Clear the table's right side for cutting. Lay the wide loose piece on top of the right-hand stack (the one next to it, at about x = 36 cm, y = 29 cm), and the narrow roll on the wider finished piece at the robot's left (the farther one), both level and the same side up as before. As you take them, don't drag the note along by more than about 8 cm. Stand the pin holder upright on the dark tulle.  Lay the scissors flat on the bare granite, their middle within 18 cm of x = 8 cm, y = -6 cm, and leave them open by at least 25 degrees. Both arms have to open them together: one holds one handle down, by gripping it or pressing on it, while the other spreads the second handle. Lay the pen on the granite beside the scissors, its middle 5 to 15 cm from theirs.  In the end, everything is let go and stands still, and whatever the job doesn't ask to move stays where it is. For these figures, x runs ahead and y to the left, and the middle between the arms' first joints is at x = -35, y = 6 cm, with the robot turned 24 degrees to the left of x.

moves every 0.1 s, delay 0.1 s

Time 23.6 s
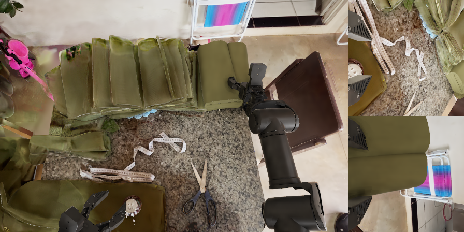C569 R578705375505562579600499494080e573646240 L456688249537573557584499446064e350619190

R499508499
R499505499
R499503499
hold
hold
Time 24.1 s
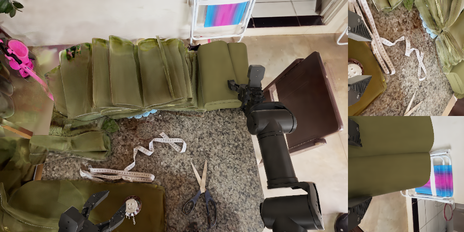C569 R578707374505562578600499494080e572647240 L456688249537573557584499446064e350619190

hold
R500501500500501500460
R500501500500501500460
R500500500500500500460
R501500500500500500460
R501500499500500500460
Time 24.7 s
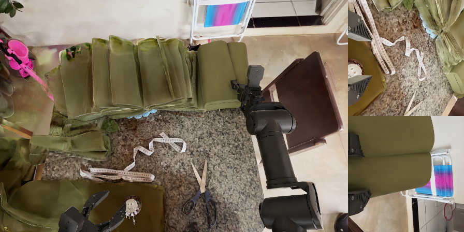C569 R578707375505562579600499494050e572647240 L456688249537573557584499446064e350619190

R501500499500500500460
R501500500500500500460
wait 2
R500493498
R500486497
R500471495
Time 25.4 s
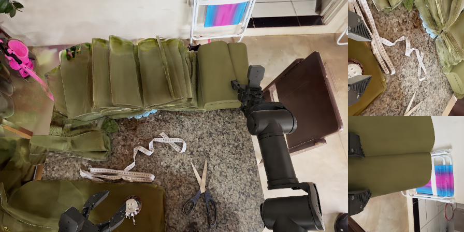C569 R578706374505562578600499494050e574647239 L456688249537573557584499446064e350619190

R500459494
R500443489
R499435483
R496440473502494500490
R492450465502487500490
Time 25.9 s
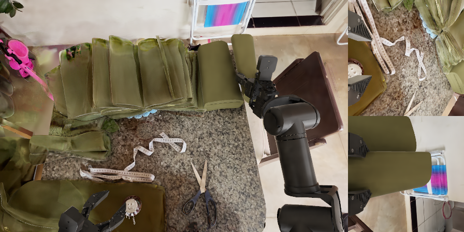C569 R577680365502562578600500497050e586643231 L456688249537573557584499446064e350619190

R493469457501480499490
R491479454501475499490e541481458
R493491451500473498490e539476455
R492495451500473498490
R491499450500474498490
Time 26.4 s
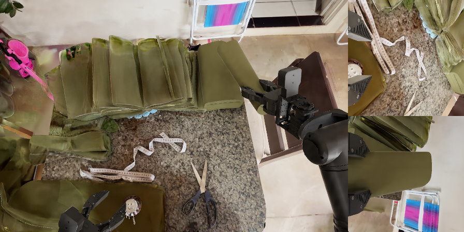C569 R571670344470561573593501537050e603635215 L456688249537573557584499446064e350619190

R488499450500474498490
R483501452499473498490
R479503453499473498490
R470503457499474499490
R462504459499474499490
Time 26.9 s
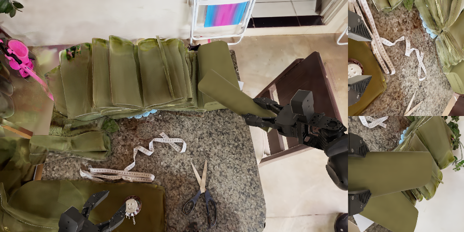C569 R560668317437562548560500580050e613620202 L456688249537573557584499446064e350619190

R449502468500477500490e499497506
R439502475500479500490e496509513
R431500484501479500490
R427497495502479501490
R424495500502479502490
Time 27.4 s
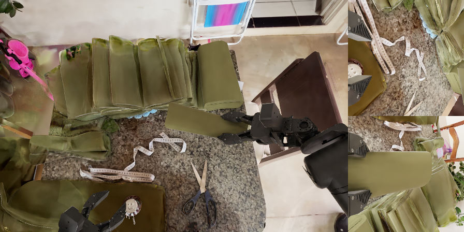C569 R532672304425563519525501597050e608626209 L456688249537573557584499446064e350619190

R425495501502480502490
R427498501501484501490
R428499501501488501490
R428500500501493501490
R429502499
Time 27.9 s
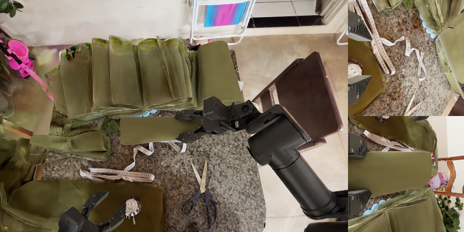C569 R499673304422562502502500600050e592641227 L456688249537573557584499446064e350619190

R428501497
R427500496
R428500496
R428502496
R429503497e446510519
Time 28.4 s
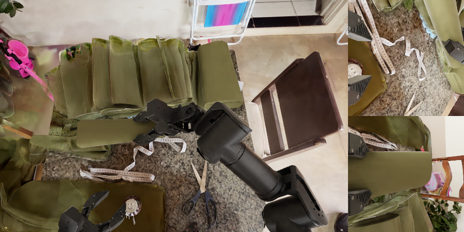C569 R464675303422562501501499600050e571648240 L456688249537573557584499446064e350619190

R429503497e444507517
R429502497
R429502497
R429504497
R430507497
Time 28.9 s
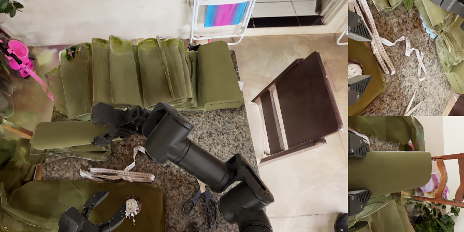C569 R429678302422562501501499600050e544649247 L456688249537573557584499446064e350619190

R442519499e456487505
R453529500e471478510
R476533504
R490528505
R496521504
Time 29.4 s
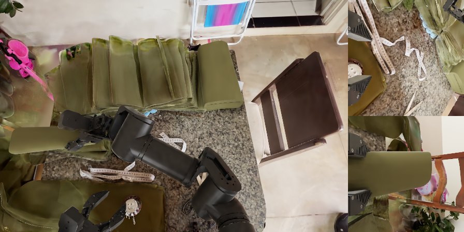C569 R405691302421561500501501600050e526642250 L456688249537573557584499446064e350619190

R499516503
R499509502
R499506502
R499502502
hold
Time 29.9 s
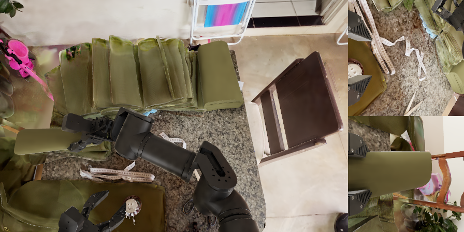C569 R404696303421562500500500600050e525638253 L456688249537573557584499446064e350619190

hold
hold
hold
R499499500500500500524
R499499500500500500524
R499499500500500500521
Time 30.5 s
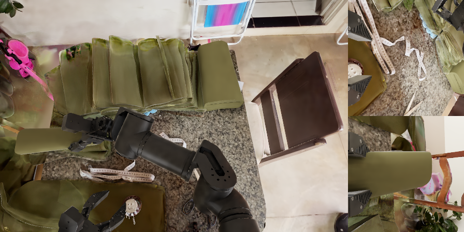C569 R404696303422562501500500600064e525637253 L456688249537573557584499446064e350619190

R499500500500500500509
hold
hold
hold
hold
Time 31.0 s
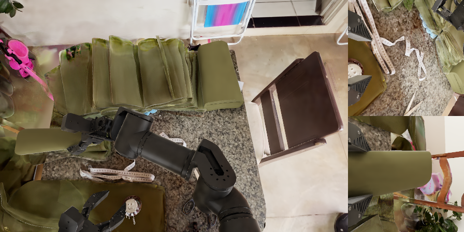C569 R404696303422562501500500600073e526635254 L456688249537573557584499446064e350619190

R502493500
R504486500
R509473501
R512463501
R527456502501502501500
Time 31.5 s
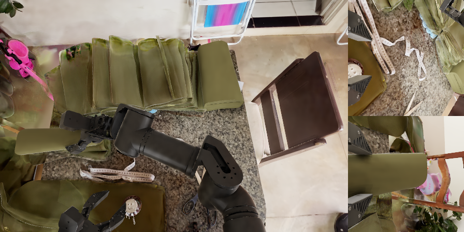C569 R407687303422562500501500600073e533633255 L456688249537573557584499446064e350619190

R540455502501504501500
R556472503500508500500
R562487502500511500500
R566498499500512499500
R566499498499511499500
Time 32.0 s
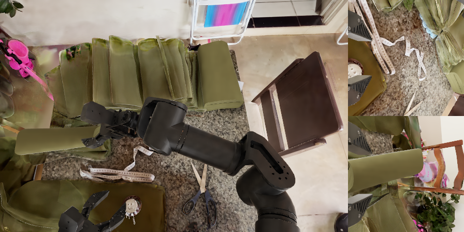C569 R434675305423562514517499599073e558630254 L456688249537573557584499446064e350619190

R566498498499511499500
R567499500500512499500
R565499499500512500500
R566500499499512499500
R566500501499512499500
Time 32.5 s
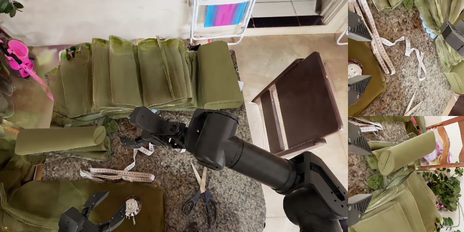C569 R468674306428563529538500593073e584631241 L456688249537573557584499446064e350619190

R566499503500512499500e539496463
R565500507500512499500e534495464
R564502510499512499500
R564503518499515500500
R563504522499517500500
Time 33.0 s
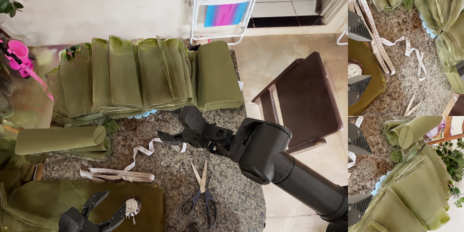C569 R498673311436564543556499583073e600627227 L456688249537573557584499446064e350619190

R560506528499518499500
R558507533500520499500
R553507537500520500500
R552509540499520500500
R549508544500521501500
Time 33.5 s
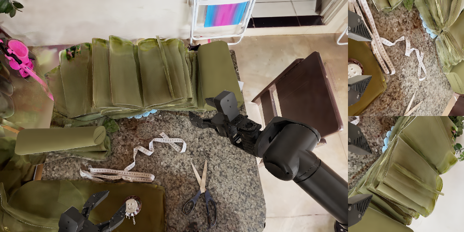C569 R530677331458565564583498556073e604625222 L456688249537573557584499446064e350619190

R545507545500520501500e487518512
R542510546499520501500e481521518
R540512548499521501500
R532517549499520501500
R524518552500519501500
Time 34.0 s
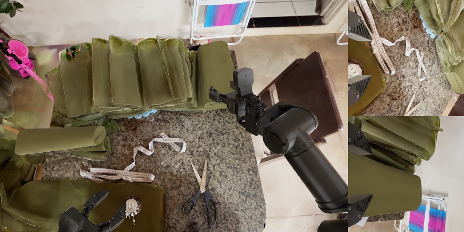C569 R550681353482565574597499525073e596632229 L456688249537573557584499446064e350619190

R514519544500515501500
R507517535500512501500
R505511525500509500500
R502509518500506500500
R502504510500503500500
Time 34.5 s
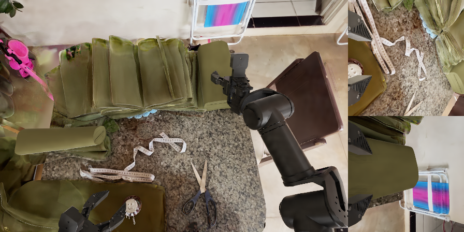C569 R556689372499564576600499502073e580637242 L456688249537573557584499446064e350619190

R500501503
hold
hold
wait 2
R499507500500500500508
R499513501500500500508
